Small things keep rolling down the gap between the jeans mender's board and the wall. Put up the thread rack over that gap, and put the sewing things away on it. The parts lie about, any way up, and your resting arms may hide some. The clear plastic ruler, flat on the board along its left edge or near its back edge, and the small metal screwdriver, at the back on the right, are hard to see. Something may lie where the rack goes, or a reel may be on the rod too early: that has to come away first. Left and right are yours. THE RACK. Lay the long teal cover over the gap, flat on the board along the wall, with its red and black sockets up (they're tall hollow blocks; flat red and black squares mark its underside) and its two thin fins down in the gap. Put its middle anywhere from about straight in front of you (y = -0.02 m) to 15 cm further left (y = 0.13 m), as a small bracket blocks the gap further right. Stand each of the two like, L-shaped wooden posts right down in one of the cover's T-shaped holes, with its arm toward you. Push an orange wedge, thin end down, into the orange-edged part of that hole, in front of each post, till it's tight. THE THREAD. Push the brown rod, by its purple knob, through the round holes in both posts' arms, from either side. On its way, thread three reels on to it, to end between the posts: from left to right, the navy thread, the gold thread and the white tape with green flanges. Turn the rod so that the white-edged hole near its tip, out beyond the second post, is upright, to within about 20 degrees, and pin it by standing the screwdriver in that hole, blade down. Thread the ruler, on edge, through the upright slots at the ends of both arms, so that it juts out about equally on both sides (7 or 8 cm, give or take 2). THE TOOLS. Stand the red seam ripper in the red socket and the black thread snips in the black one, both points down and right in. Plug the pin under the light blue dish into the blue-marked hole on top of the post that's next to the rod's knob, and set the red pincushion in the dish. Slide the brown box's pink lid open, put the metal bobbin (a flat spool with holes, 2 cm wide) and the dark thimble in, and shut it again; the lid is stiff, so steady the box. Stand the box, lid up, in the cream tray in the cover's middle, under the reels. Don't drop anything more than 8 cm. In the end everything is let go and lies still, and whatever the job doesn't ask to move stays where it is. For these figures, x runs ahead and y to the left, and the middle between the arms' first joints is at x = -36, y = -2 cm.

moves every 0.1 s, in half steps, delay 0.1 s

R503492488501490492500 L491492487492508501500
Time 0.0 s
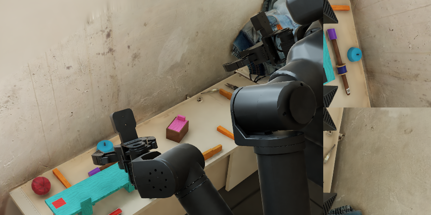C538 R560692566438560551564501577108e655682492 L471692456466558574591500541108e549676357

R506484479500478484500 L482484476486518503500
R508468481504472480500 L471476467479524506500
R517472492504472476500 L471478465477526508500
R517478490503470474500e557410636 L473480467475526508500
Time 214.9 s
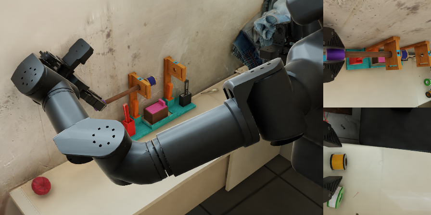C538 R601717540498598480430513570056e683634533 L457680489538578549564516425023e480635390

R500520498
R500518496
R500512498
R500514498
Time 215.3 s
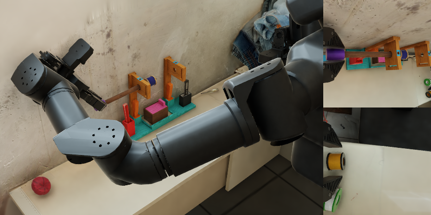C538 R600720540498598480430513570056e683636533 L457680489538578549564516425023e480635390

R500516498
R502516496
R502510498
R502506500500500500461
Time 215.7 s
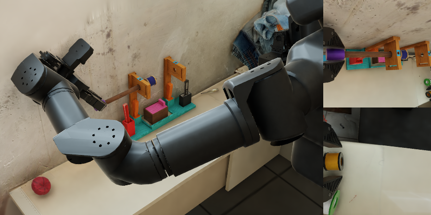C538 R601723539498598480430513570056e682637532 L457680489538578549564516425023e480635390

R500502500500500500461
R500502500500500500470
R500500500500500500481
R500500500500500500481
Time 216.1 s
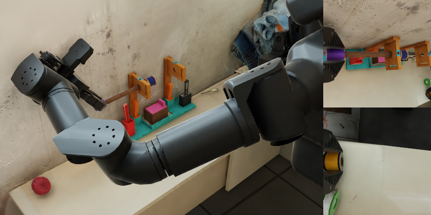C538 R601723539498598480429513570036e683636533 L457680489538578549564516425023e480635390

R500500500500500500481
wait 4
R498482500
R498464498
R479436488497500510490
R464418476494500518490
R457432470496500522490
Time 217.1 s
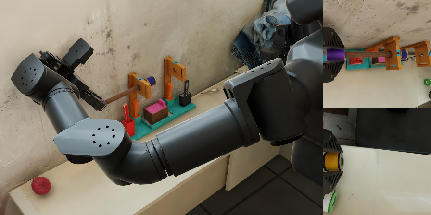C538 R597712536493597476429512569036e684633533 L457680489538578549564516425023e480635390

R453452463496502522490
R454460459494502521490
R470474475497500514490
R472476475497500512490
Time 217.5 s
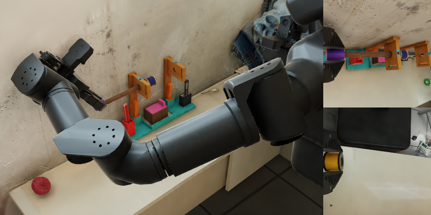C538 R588705530479594473429504570036e686631533 L457680489538578549564516425023e480635390

R459468464496502518490
R450460457496504524490
R471474471497502514490
R473476471497502512490
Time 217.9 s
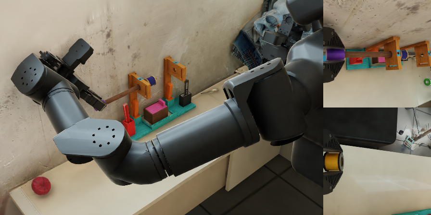C538 R581699523467590471430497572036e686632532 L457680489538578549564516425023e480635390

R457468464498504516490
R450460455498504520490
R467472469499502514490
R469474471499502510490
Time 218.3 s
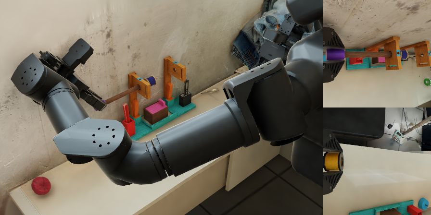C538 R573693517456585472433491574036e684637531 L457680489538578549564516425023e480635390

R457468464501504512490
R446456452502504516490
R467470469503502512490
R467470469503502508490
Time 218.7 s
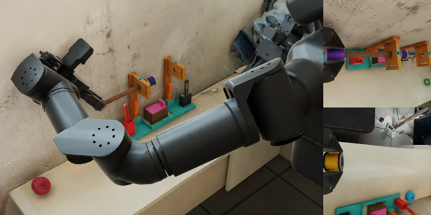C538 R565687510449582474437485576036e677645531 L457680489538578549564516425023e480635390

R457466466505506509490
R444456452509504513490
R465470468505500509490
R460468474508500505490e417508526
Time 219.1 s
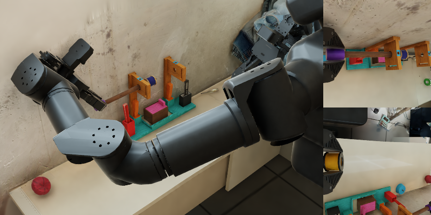C538 R557682503444580479441479578036e664651534 L457680489538578549564516425023e480635390

R447466483512506503490e391488541
R432454477516502506490
R454466497512504503490
R447464509514506501490e406410551
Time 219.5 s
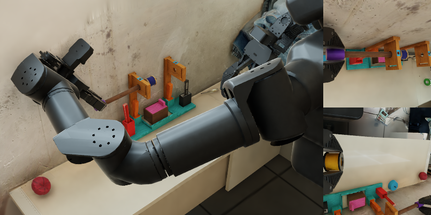C538 R549678500442580485444474579036e647645541 L457680489538578549564516425023e480635390

R432460519518506500490e393404544
R423462526520506498490e389412527
R452478515514504497490
R460486520513502495490
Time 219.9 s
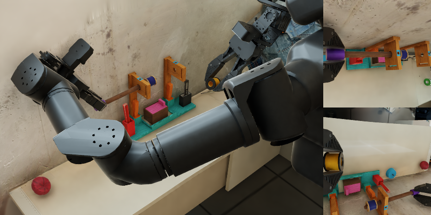C538 R537672503442582496447466578036e630631547 L457680489538578549564516425023e480635390

R448488533517502494490e441440502
R436482540521504494490e434426499
R461488526515502495490
R463494526515502495490
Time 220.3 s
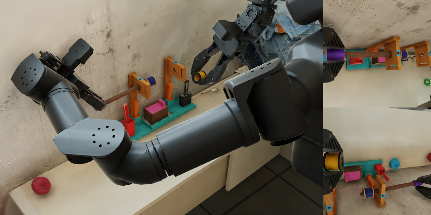C538 R527670509446584506447460575036e618621546 L457680489538578549564516425023e480635390

R450498537519504494490
R439496542521502490490e443434482
R463496528513502493490e469442491
R465502531515502495490
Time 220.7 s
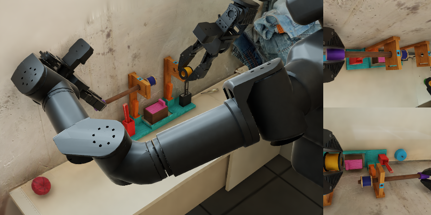C538 R517670516450585517446455571036e609612543 L457680489538578549564516425023e480635390

R456516540517502492490
R446520541519500490490
R465510527513500493490e470448479
R476516520506500497490e487458489
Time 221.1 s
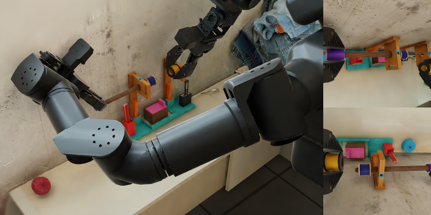C538 R509674521455586525443451566036e602606540 L457680489538578549564516425023e480635390

R475520528
R477526526
R482522518
R485516513e493482493
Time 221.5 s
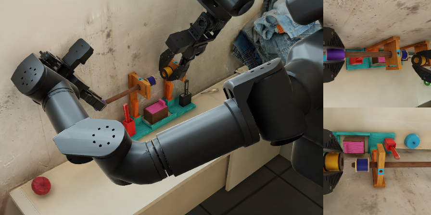C538 R504678526456586526443450566036e600601538 L457680489538578549564516425023e480635390

R491510507e495478493
R495506512
R493508509
R493510507
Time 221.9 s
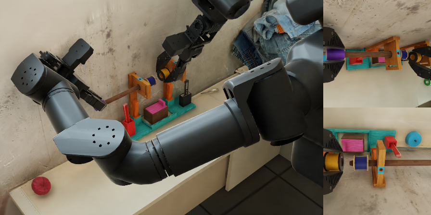C538 R502681528456586527443450566036e599600537 L457680489538578549564516425023e480635390

R493512505
R494514503
R496512504
R498506502
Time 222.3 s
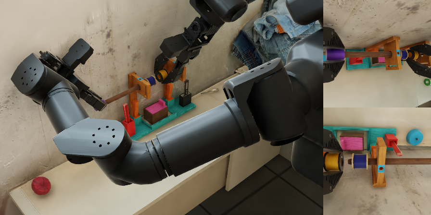C538 R501683529456586527443450566036e598601537 L457680489538578549564516425023e480635390

hold
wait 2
R496500496502502500490 L504500502
R493500491 L506500505
R489502485 L511500509
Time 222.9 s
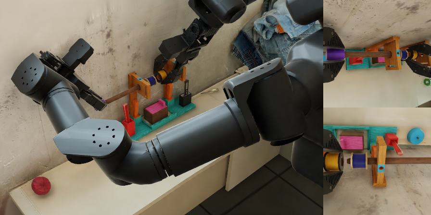C538 R500683529456585528444449566036e598601536 L458680489538578549564516425023e480635390

R487500489 L515502512
R493500493 L519502514
L517500512
Re496488496 L515500512
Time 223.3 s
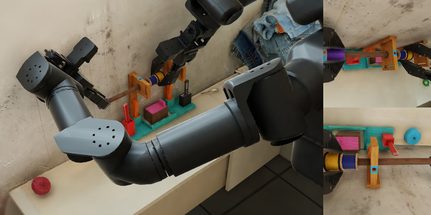C538 R498683527456585528444449566036e595601535 L461680492538578549564516425023e480635390

Re496486496 L509500507
L509500509
L509500509
L513500511
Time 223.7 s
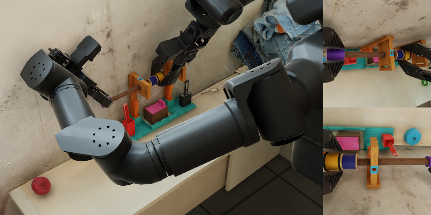C538 R499683527456585528444450566036e595600534 L462680493538578549564516425022e481636390

L509500509
L505500507
L502500502
L500502500
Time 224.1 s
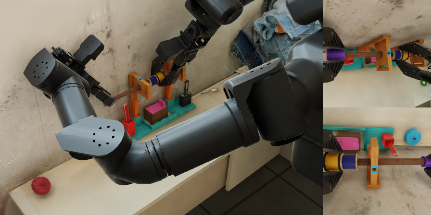C538 R499683527456585528444450566036e595600534 L464680494538578549564516425022e481636391

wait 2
R500500500500500498514
R500500500500500498514
R500498500500500500512
R502500502500500500505
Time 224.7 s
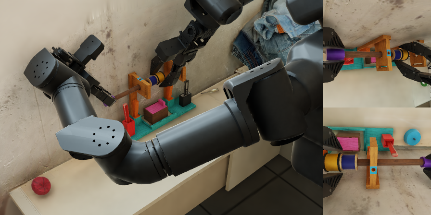C538 R498683526456586528444450566046e595600534 L464680494538578549564516425022e481636391

hold
hold
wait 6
R507482495
R513466487
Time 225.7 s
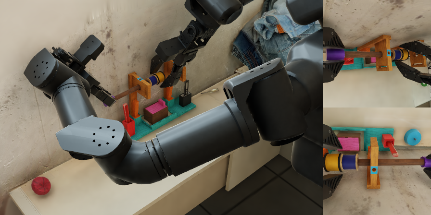C538 R499683526457586528444450566048e595599534 L464680494538578549564516425022e481636391

R520446480
R524436476
R537444472
R548456467498500500500
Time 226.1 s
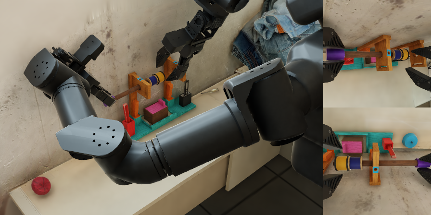C538 R505672522457586528444450566048e598594535 L464680494538578549564516425022e481636391

R535476475e516462500
R537492476498502500500e518460500
R556502480498504498500
R565508470496502496500
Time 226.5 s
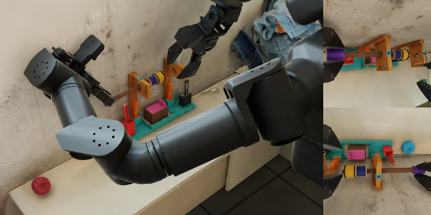C538 R516670516459587527444452568048e602589536 L464680494538578549564516425023e481636391

R540504480
R540506484496500498506e523480506
R556512484492502497506e535478512
R570516487494502495500
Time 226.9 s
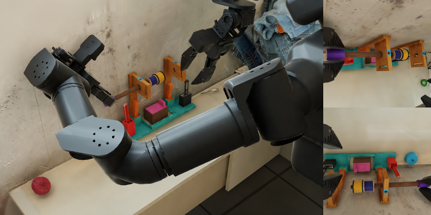C538 R526672512460589524444456570052e606588538 L464680494538578549564516425023e481636391

R545510492
R544514504496502498500
R555520514494504497500
R569528517493504493500
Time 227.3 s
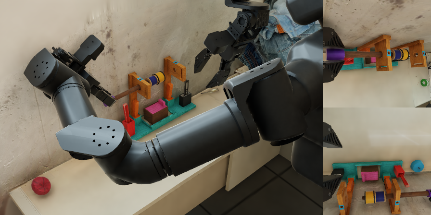C538 R536674512462590522444459572054e614587542 L464680494538578549564516425023e481636391

R543520508494502495500
R538520520494502495500
R547526533492504495500
R554530542492506495500
